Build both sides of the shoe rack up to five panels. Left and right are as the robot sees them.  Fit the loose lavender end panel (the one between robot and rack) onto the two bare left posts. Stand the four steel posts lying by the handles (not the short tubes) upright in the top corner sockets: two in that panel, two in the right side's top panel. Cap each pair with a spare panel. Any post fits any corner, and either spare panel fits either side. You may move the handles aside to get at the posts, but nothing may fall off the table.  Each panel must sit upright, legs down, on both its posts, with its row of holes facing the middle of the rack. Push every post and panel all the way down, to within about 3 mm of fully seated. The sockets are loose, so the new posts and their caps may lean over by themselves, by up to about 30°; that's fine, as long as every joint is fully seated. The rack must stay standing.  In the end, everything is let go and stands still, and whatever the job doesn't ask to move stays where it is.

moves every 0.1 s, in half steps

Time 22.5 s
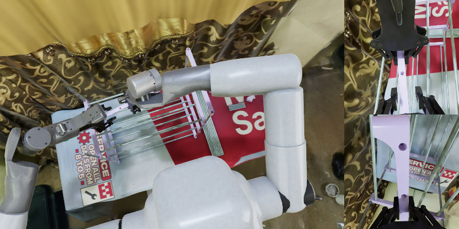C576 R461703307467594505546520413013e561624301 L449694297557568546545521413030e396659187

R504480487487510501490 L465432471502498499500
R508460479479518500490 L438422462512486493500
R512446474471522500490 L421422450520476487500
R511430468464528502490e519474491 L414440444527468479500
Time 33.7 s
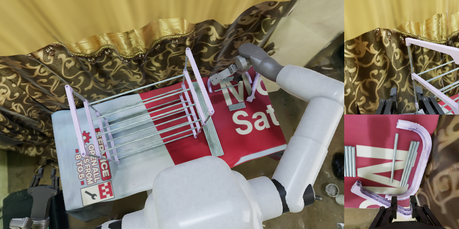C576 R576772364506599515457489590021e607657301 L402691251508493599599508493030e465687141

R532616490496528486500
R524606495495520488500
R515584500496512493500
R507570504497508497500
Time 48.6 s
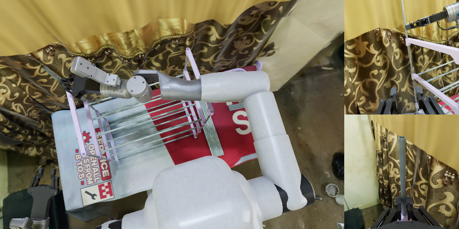C576 R413673317403518515516500599013e558660307 L402691251508493599599508493030e465687141

R500502500500500500512
R499488502
R499490502
R500492500
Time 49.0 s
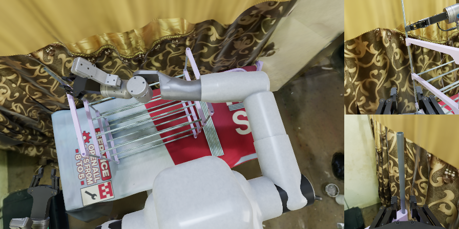C576 R413673317403518516516500599020e559660308 L402691251508493599599508493030e465687141

R500494500
R518492497
R535490495
R560484507502500499500
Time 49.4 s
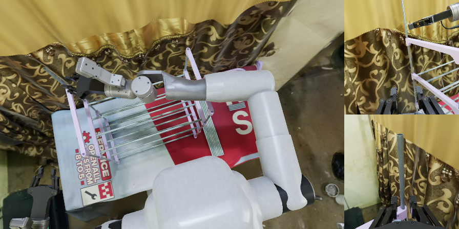C576 R418672317403517516516500599020e564659308 L402691251508493599599508493030e465687141

R580480517505498497500
R604480538510494495500
R615486550512492493500
R618492567515492492500
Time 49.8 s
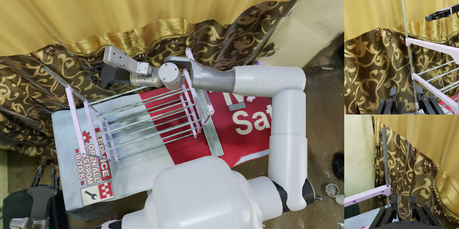C576 R438668324403520512510492599020e583655308 L402691251508493599599508493030e465687141

R616498568515492490500
R618500573515494492500
R617502571513496491500
R619502571510498493500
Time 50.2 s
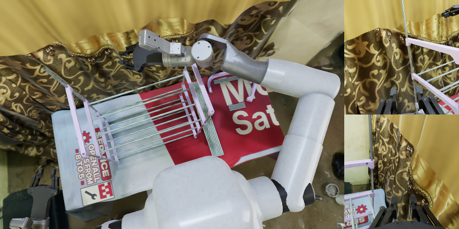C576 R461667337403525508504482598020e601651304 L402691251508493599599508493030e465687141

R619500570510500493500
R621502570508504494500
R621502566507506496500
R624502562505508495500
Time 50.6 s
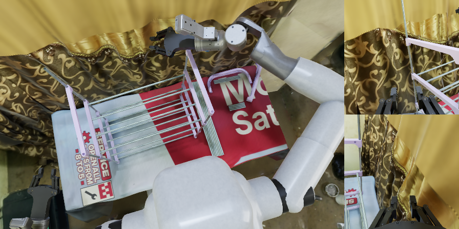C576 R486667350405528511504476597020e615650296 L402691251508493599599508493030e465687141

R624504560503510497500
R625514557502512494500
R624526554501514490500
R617546548504512487500
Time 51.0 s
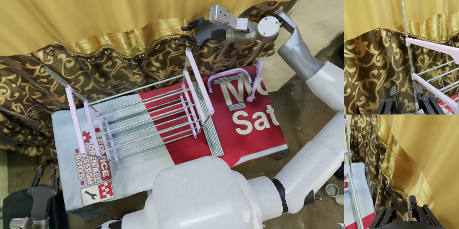C576 R510671361407533519510473596020e625650288 L402691251508493599599508493030e465687141

R613562543504510485500
R603586534502510480500
R596600529503510476500
R582612519503506474540
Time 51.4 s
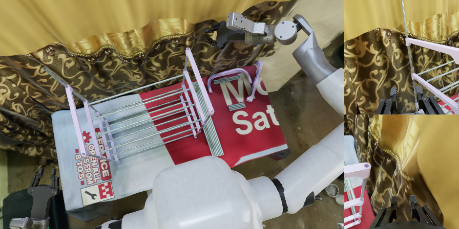C576 R530687368415545526511467594026e630652283 L402691251508493599599508493030e465687141

R575618515504506472540
R568624509504504470529
R566624509504504470510
R564626508503506468500
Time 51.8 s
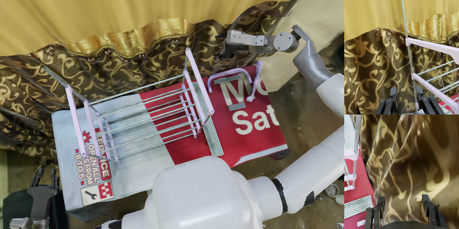C576 R544711370427561531506461592061e631654282 L402691251508493599599508493030e465687141

R564628508503506468500
R563628506504504466500
R561628505504504466500
R559628504504504464500
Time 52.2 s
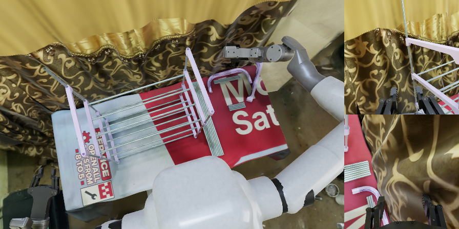C576 R557736373445575537499456590061e629656284 L402691251508493599599508493030e465687141

R562630503505504462500
R558630502505504460500
R558630502505506460500
R551628502504504464500
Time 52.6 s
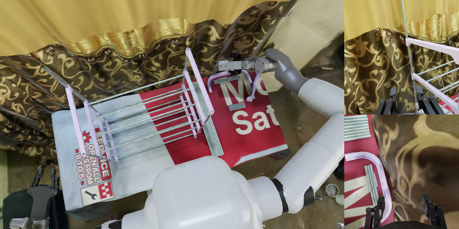C576 R569760375469585543490452587061e624660289 L402691251508493599599508493030e465687141

R548628501504502466500
R539618503502502471500
R528608504500502477500
R519588507501502484500
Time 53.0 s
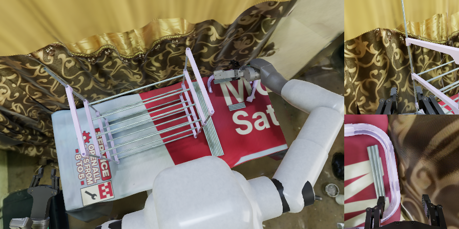C576 R576781378486588546482452586061e614668295 L402691251508493599599508493030e465687141

R511576505501502488500
R505556504500500494500
R502542501
R502522501
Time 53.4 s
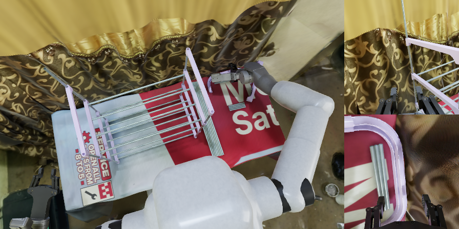C576 R576791379489588546481453586061e608674298 L402691251508493599599508493030e465687141

R503510497
R501504498
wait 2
R499502496
hold
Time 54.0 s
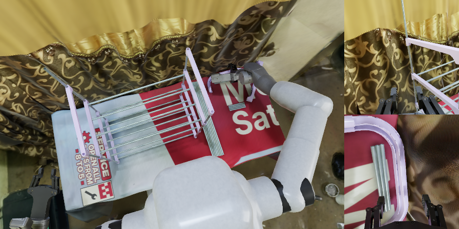C576 R576792379489588546481453586061e607675298 L402691251508493599599508493030e465687141

hold
hold
hold
hold
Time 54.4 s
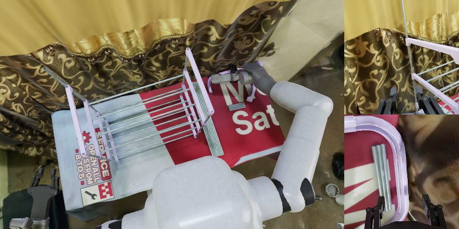C576 R576792379490588546481453586061e607676298 L402691251508493599599508493030e465687141

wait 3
R499514510
R496530520
R494540521
R494540521
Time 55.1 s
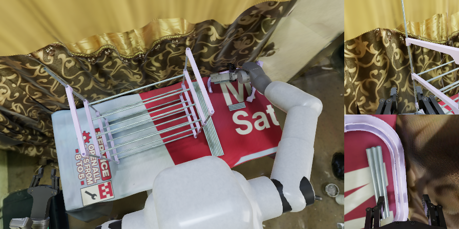C576 R576797382489588546481453586061e602680299 L402691251508493599599508493030e465687141

R497530512
R499520502
R500512492
R500506485
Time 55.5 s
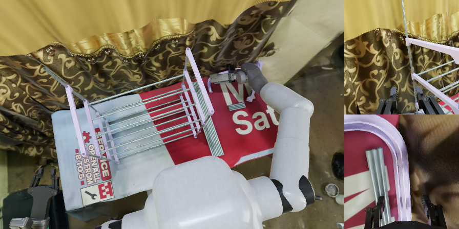C576 R576801382490588546481453586061e599684299 L402691251508493599599508493030e465687141

R501504482
R503504482
R504502480
R505500476
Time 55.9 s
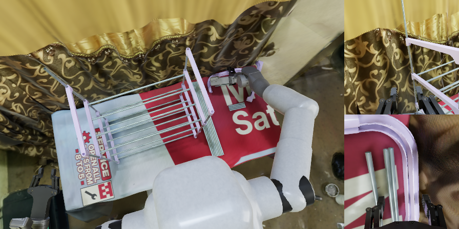C576 R577801379490588546481453586061e602682298 L402691251508493599599508493030e465687141

R505500476
R505500476
R502476486
R499452496
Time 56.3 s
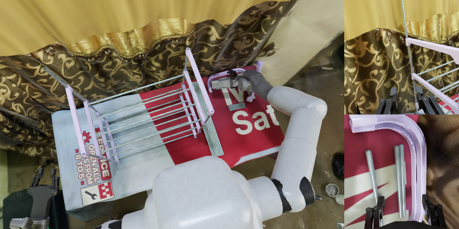C576 R578799375490588545481453586061e606679297 L402691251508493599599508493030e465687141

R505464491488500490460
R512492479476502483460
R511504476473502480470
R511504484476504483490
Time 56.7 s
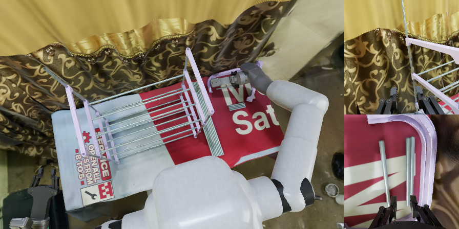C576 R581797370501595530478471593021e604675300 L402691251508493599599508493030e465687141

R510502488481502486500
R505500495492500491500
R504500495493500494500
R505502491490502493500
